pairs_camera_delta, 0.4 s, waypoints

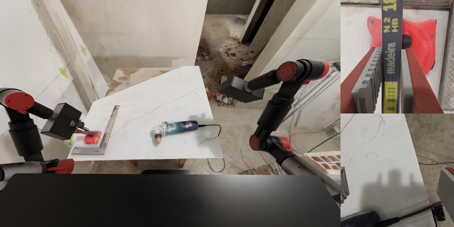R 277 -85 597, -13 9 99, 93 35 9, 60. L -446 93 607, 21 50 84, 1 86 -52, 12. Base. Head 0 56. Camera 643, 1 -57 -82

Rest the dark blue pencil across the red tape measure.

R: position x=+0 y=+0 z=+0 grip=+1 | L: position x=-1 y=+7 z=+1 rotation rx=-0.3 ry=+0.1 rz=+0.0 grip=-12 | base forward=+0 left=+0 turn_left=+0.0 | head pan=+0.0 tilt=-0.1
